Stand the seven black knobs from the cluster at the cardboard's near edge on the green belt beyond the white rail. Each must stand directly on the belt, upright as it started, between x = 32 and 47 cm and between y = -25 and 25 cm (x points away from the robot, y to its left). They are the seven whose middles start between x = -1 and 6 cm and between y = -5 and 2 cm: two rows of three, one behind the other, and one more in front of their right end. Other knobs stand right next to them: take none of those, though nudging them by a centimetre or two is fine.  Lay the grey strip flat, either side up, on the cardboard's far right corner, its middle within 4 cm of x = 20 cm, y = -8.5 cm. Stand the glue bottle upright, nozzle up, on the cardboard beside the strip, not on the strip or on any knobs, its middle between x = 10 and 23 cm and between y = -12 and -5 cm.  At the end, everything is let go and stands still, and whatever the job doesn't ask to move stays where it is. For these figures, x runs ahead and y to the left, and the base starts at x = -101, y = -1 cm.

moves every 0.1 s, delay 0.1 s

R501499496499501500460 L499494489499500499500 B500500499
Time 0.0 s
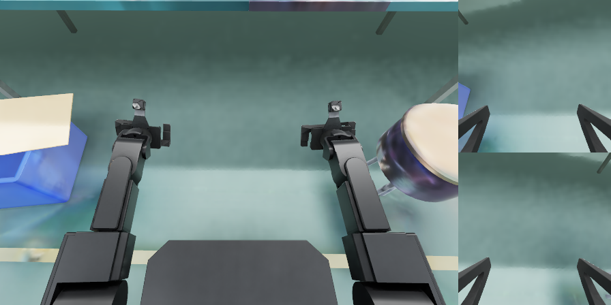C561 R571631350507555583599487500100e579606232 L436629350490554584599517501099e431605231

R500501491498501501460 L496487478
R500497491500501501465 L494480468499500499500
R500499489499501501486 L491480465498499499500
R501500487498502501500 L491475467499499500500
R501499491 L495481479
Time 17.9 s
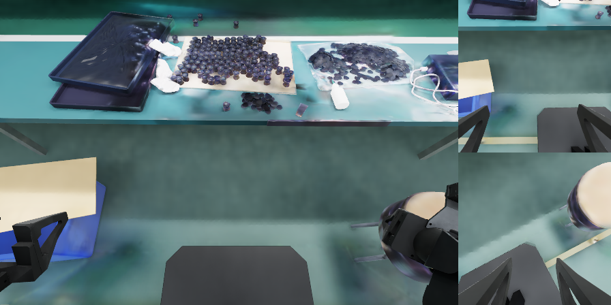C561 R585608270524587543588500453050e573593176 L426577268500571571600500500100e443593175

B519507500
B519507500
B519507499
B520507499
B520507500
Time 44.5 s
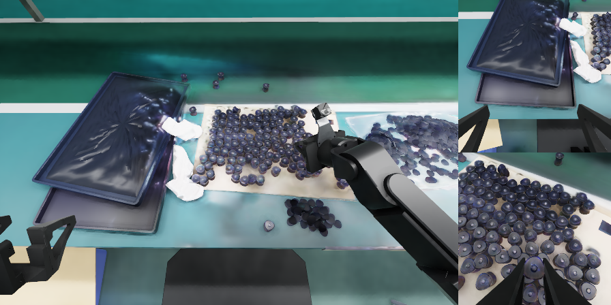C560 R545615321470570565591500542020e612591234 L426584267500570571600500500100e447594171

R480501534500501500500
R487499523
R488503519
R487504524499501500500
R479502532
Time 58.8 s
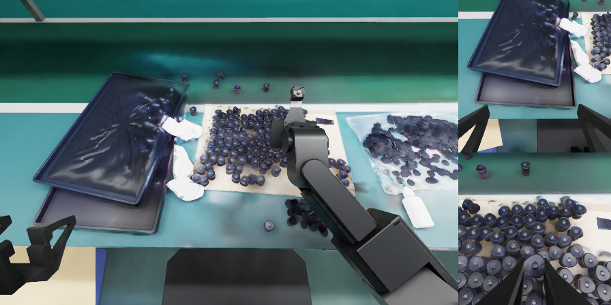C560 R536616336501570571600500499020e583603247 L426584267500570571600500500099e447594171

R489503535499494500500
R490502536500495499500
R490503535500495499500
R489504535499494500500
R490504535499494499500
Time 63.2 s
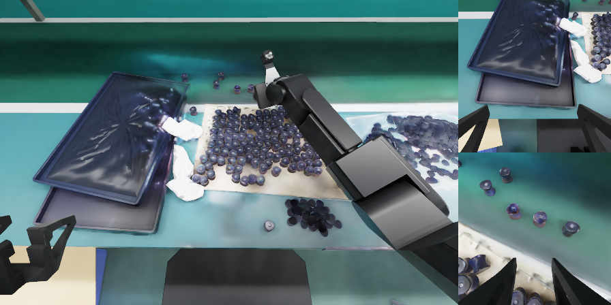C560 R525620368472572564592501540040e583591274 L426584267500570571600500500099e447594171

R524494475502498499500
R530492468502498499500
R527498478
R523495480502499500500
R522493475502498500500
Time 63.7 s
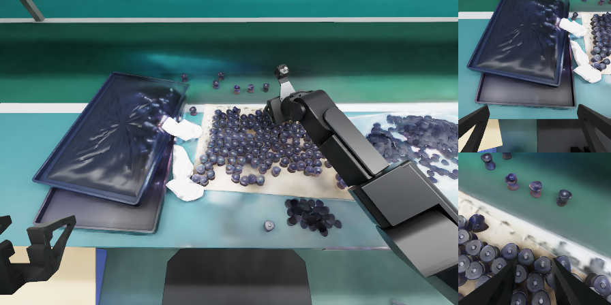C560 R532621357469572562590501544040e593593263 L426584267500570571600500500099e447594171

R532492469502498499500
R525498478
R523495480502499498500e518499475
R523492475502498499500e520498471
R530493468502498499500
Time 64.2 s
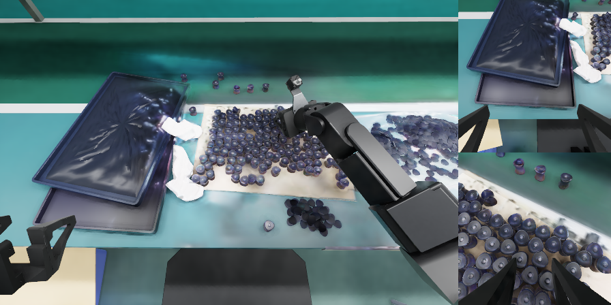C560 R538619345465571561588501548040e601594253 L426584267500570571600500500099e447594171

R526498477
R523494480502499498500
R521492475502498499500
R529493468502498498500
R523497477
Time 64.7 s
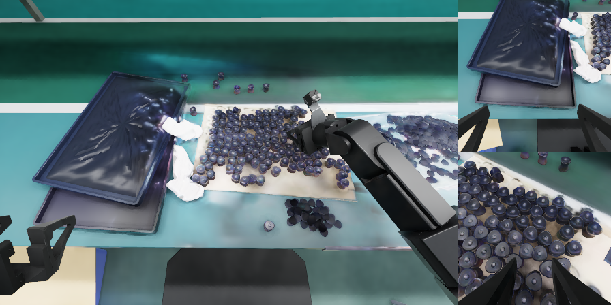C560 R546620332463571560586501552040e610591241 L426584267500570571600500500099e447594171

R521493479501498498500
R521491475502497499500
R530492468502498498500
R522497476
R518494479501498498500
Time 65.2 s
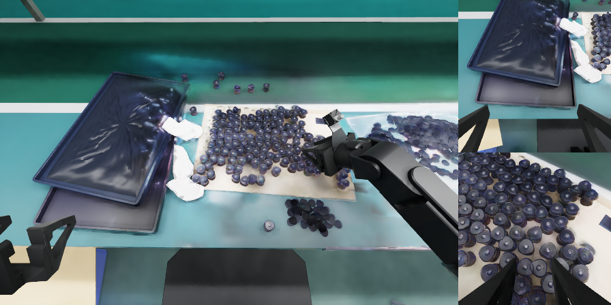C560 R554621319461572558584502555040e619585228 L426584267500570571600500500099e447594171

R517492479502497499500
R523495475502497497500
R520497478501498497500
R513493487
R509494490
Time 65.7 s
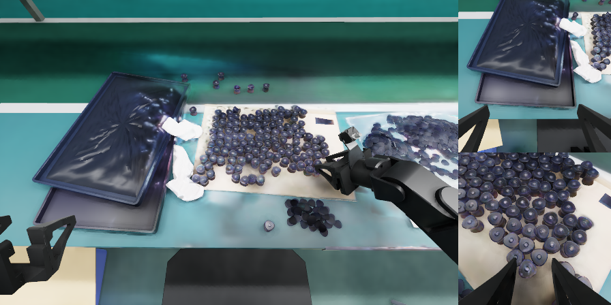C560 R560621309459571557581501558040e626579219 L426584267500570571600500500099e447594171

R507496490
R508499489
R508497492
R508496494502499498500
R508496494502499498500
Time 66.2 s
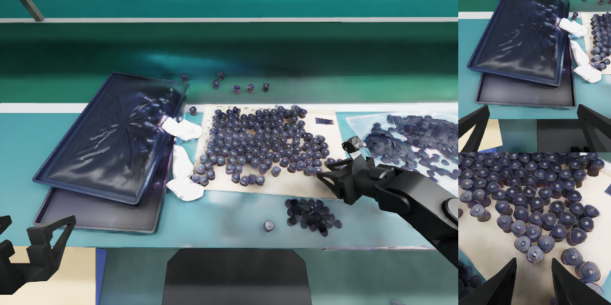C560 R560622304457571556581502558040e627577215 L426584267500570571600500500099e447594171

R509497493501499497500
R508496494501499497500
R507494497502499497500
R507494500502500498500
R506493501
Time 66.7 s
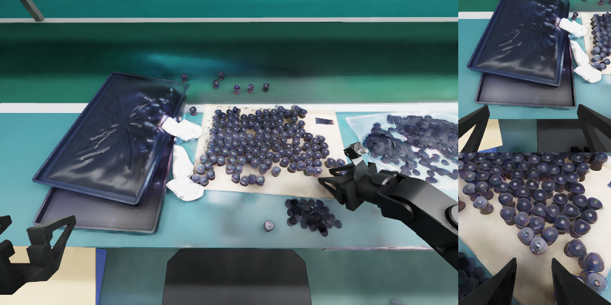C560 R561623302457571556581502559040e628575213 L426584267500570571600500500099e447594171

R506494500
R506494500
R506494500
R505495501
R502497500
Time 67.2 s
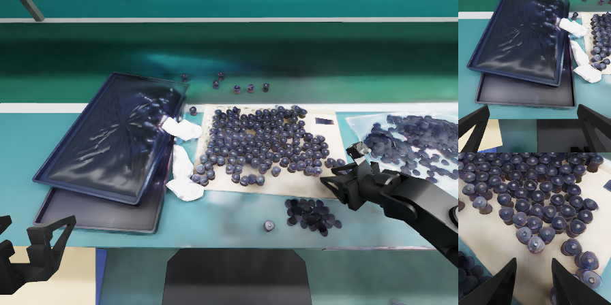C560 R562622302458571557581501559040e628575213 L426584267500570571600500500099e447594171

hold
hold
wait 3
R498503504500499499488
R496506507500499499488
R495511507500500500493
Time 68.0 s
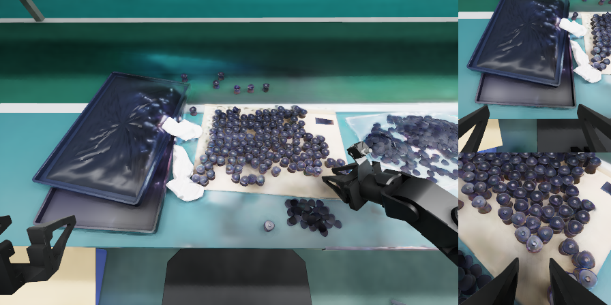C560 R562622302459571557580499559031e629574213 L426584267500570571600500500099e447594171

R495515505
R493519502
R493517503
R494514504
R493509505
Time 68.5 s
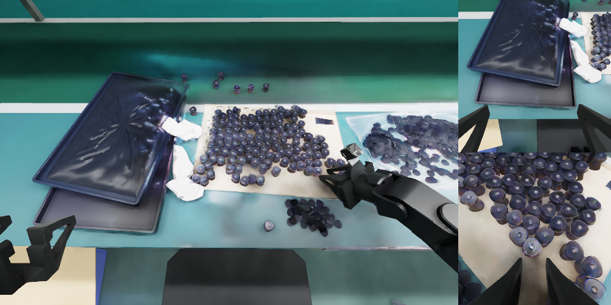C560 R562627304459571558580497560027e627577215 L426584267500570571600500500099e447594171

R491506506
R489504508
R489505508
R491505505
R493504503
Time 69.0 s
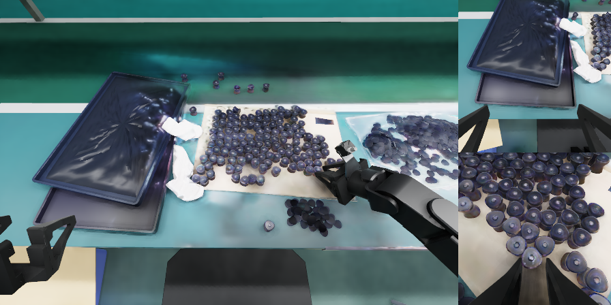C560 R560627307459571558580498559027e625579217 L426584267500570571600500500099e447594171

R495505501
R494505501
R494504501
R494504501
R496503501
R499502500
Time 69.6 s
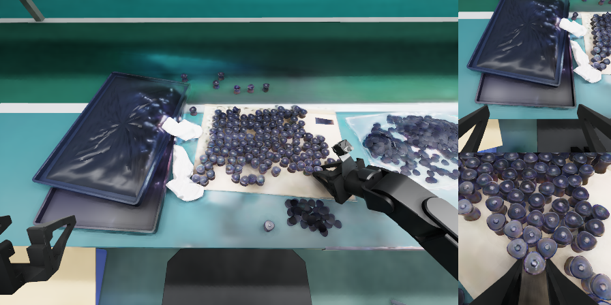C560 R559628307459571558580499559027e624580218 L426584267500570571600500500099e447594171

hold
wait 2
R499499501500500500495
R499499501500500500495
R499499501500500500490
R500500500500500500490
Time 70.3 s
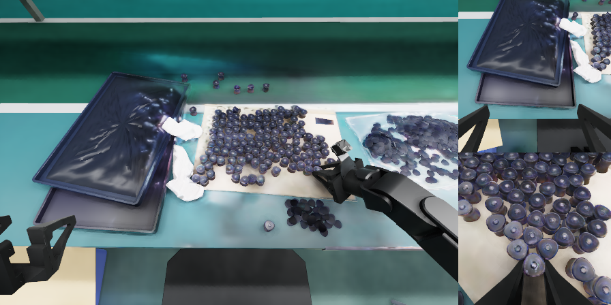C560 R558629307459571557580499559021e624581218 L426584267500570571600500500099e447594171

R500500500500500500490
R500500500500500500495
R501489498500500500495
R502477497500500500495
R502465499500499500505
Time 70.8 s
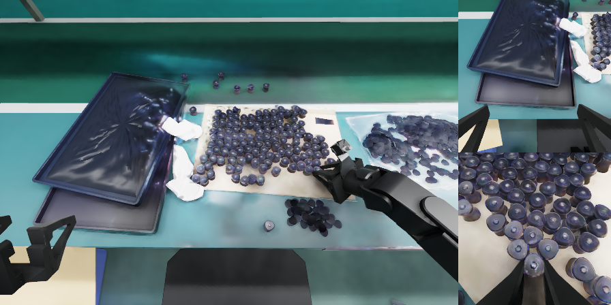C560 R558628307459572556580500559020e624581218 L426584267500570571600500500099e447594171

R503455505
R501466520503501499500
R497477535504503500500
R494487541503504501500
R494498523
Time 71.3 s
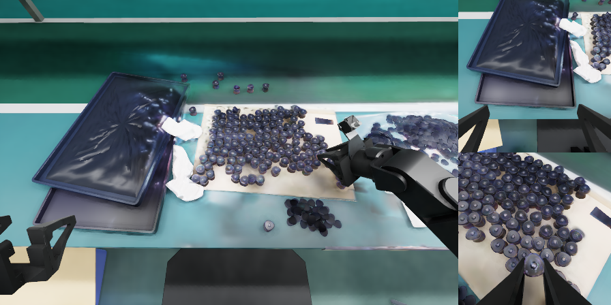C560 R558615315460571558582498558020e624580224 L426584267500570571600500500099e447594171

R496502522500503500500
R497502529500504499500
R492500539500504500500
R496498527
R498501525500503500500
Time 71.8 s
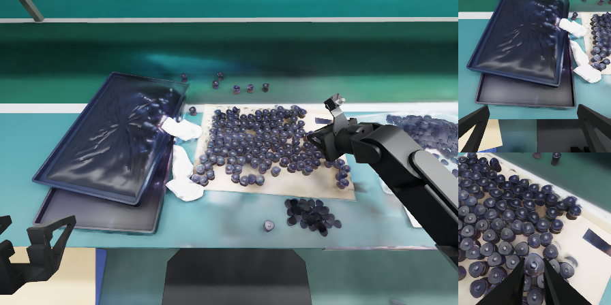C560 R554615329463570560584499554020e617586236 L426584267500570571600500500099e447594171

R497504529500504500500
R493503538500504501500
R496498527
R499501525499503499500
R497503530499504499500
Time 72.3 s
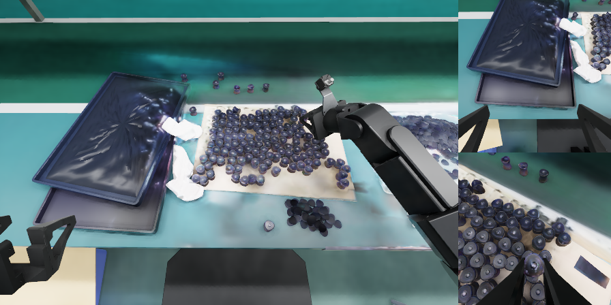C560 R552615343466570562587499549020e611589247 L426584267500570571600500500099e447594171

R492503537500504500500e477505529
R496499527501503501500
R498501525499504501500
R501501531500505500500
R496499540501505500500
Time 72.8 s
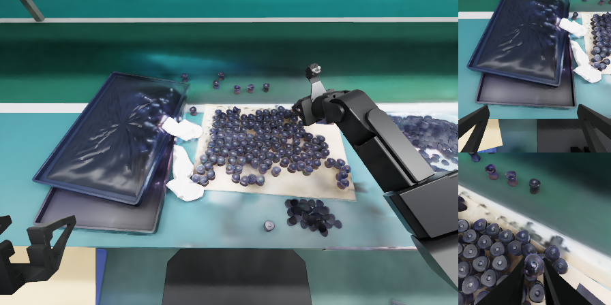C560 R550618356469571563590499545020e603590258 L426584267500570571600500500099e447594171

R496499527
R497503524499503500500
R498504529499504500500
R495505536499504500500
R496498527
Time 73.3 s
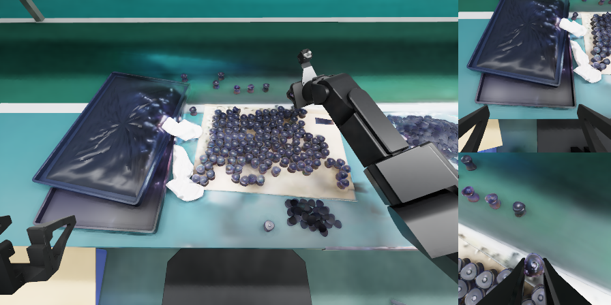C560 R547618371473571565592499539020e596588269 L426584267500570571600500500099e447594171

R499507523499503500500
R500514524499504500500
R497520522498504499500
R496511520
R500506511
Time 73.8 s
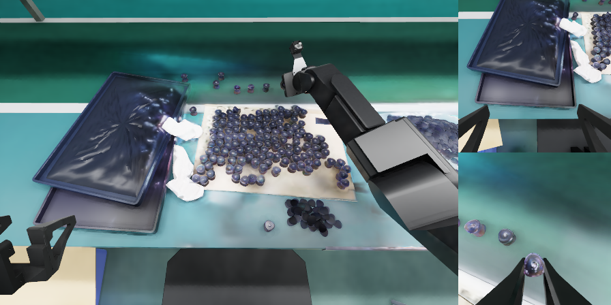C560 R545621384476570567594499534020e588584280 L426584267500570571600500500099e447594171

R503510504
R503512501
R501512501
R500509501
R500507502
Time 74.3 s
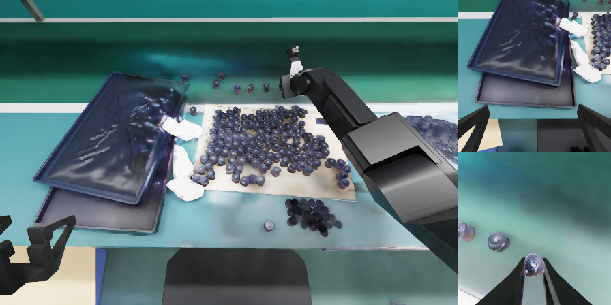C560 R545626386477571567594499534020e586583282 L426584267500570571600500500099e447594171

R500506502
R500506501
R500506501
R500503501
hold
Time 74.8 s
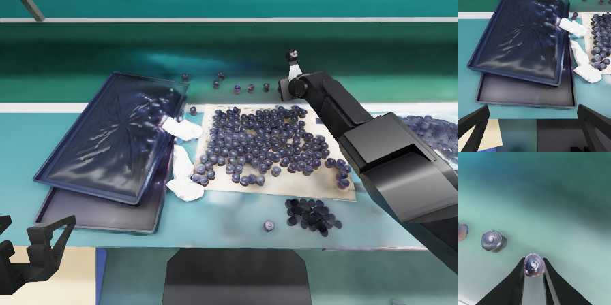C560 R545630387477571567594499534020e585583283 L426584267500570571600500500099e447594171

hold
hold
R500487497500500500520
R500474494500500500520
R501465485503501501514
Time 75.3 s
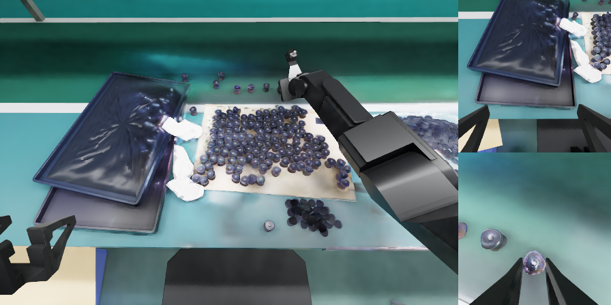C560 R545628386478573565594499534032e585583282 L426584267500570571600500500099e447594171

R507469474503503501500
R513479469502503501500
R512485468503502501500
R510485467503503501500
R511490463502503500500
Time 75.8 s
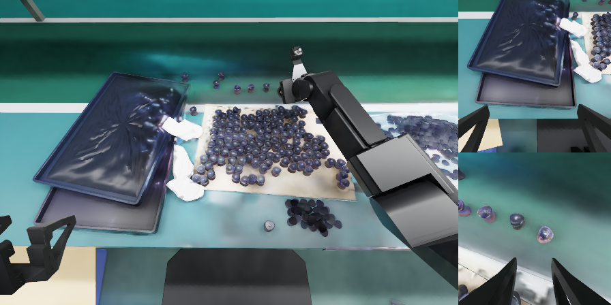C560 R544620373479572566595499531039e590589272 L426584267500570571600500500099e447594171

R511492462502503500500
R512491463503503500500
R512490464503503500500
R512491462502504500500
R512491462502504500500e509509462
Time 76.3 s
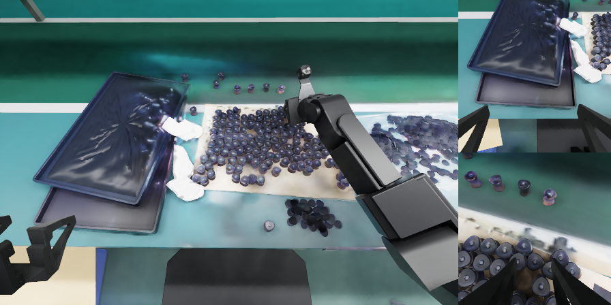C560 R546621355483572567597499525039e594596256 L426584267500570571600500500099e447594171

R511491462502503500500
R512491463502503500500
R512490463502503500500
R513491463502504500500
R511492462502504500500
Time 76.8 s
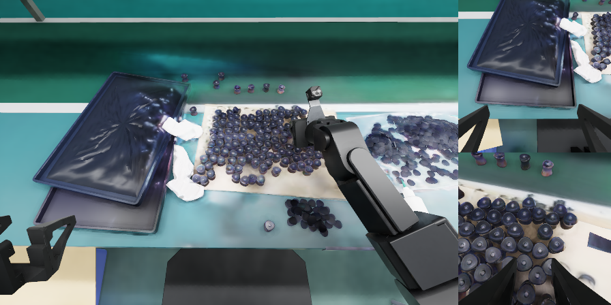C560 R549620337486572569598500520039e597600239 L426584267500570571600500500099e447594171

R510492461501503500500
R511491462501503499500
R512491463502503499500
R510493466502503500500
R510494471502502499500
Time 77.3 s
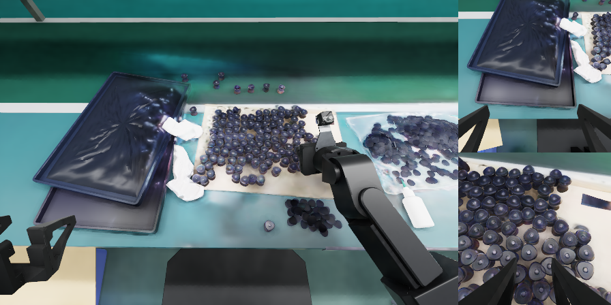C560 R551621318490572569599500515039e598601223 L426584267500570571600500500099e447594171

R509493477502502499500
R509491487e503496483
R507494489
R507495491
R505498488
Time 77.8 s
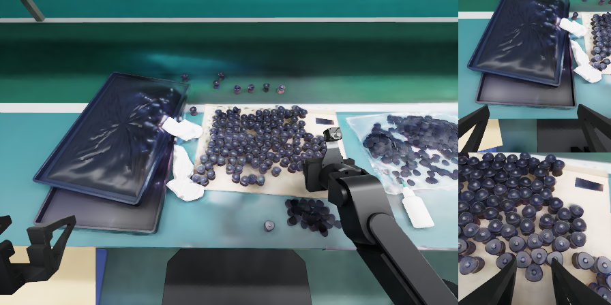C560 R552621310492571570599499512039e599600214 L426584267500570571600500500099e447594171

R505497490
R505496492
R506495493
R506496492
R506496493
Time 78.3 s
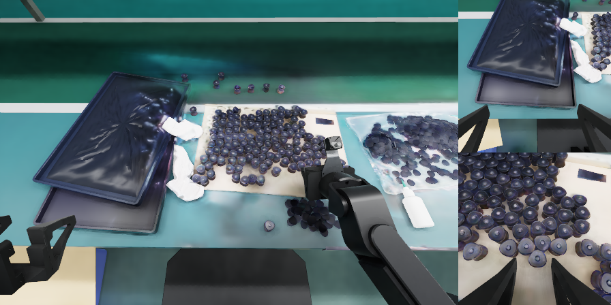C560 R552623306491571570599500513039e599599209 L426584267500570571600500500099e447594171

R507495496
R507493499
R507493499
R507494499
R507494499
R505495500
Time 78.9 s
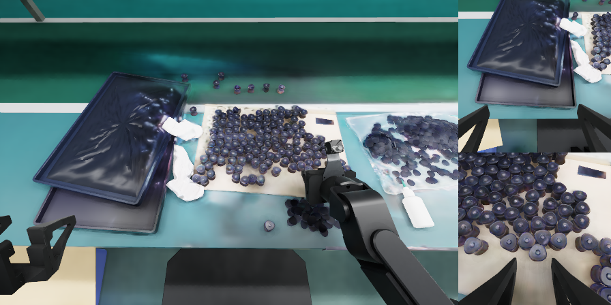C560 R552623304492571570599500513039e599599208 L426584267500570571600500500099e447594171

R503496500
R501498500
hold
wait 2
R500508500499500501489
R500515500499500501489
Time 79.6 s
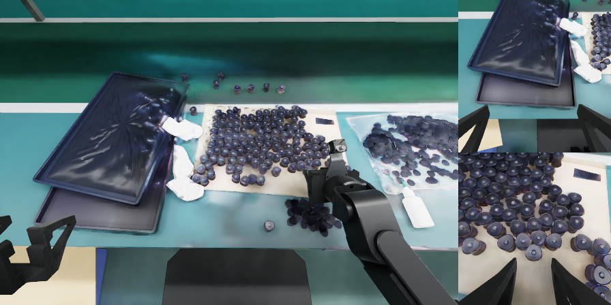C560 R553622304492570571599499512037e600598207 L426584267500570571600500500099e447594171

R500516499498501500494
R500518499
R498516501
R497515501
R495511503
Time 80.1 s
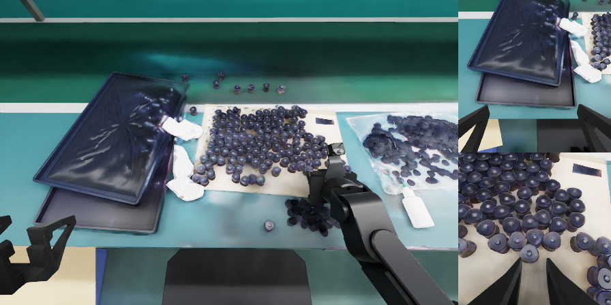C560 R555626305493570571599498511028e600598207 L426584267500570571600500500099e447594171

R495509505
R495509507
R495510508
R494509506
R494509503
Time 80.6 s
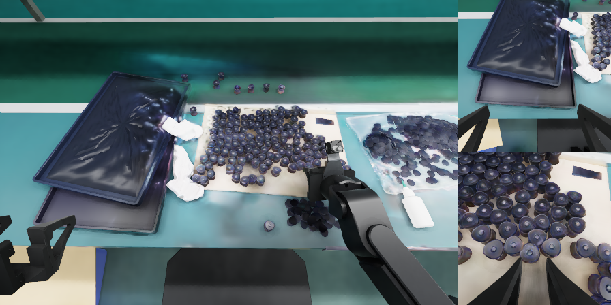C560 R555627307494570572599497511028e600599209 L426584267500570571600500500099e447594171

R493505502
R492503502
R492502502
R493503502
R493503502
R495502501
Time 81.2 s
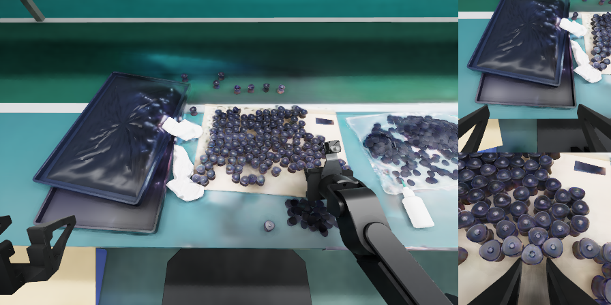C560 R555628308494571571599498511028e599599209 L426584267500570571600500500099e447594171

R496501500
R497500500
R498500500
hold
hold
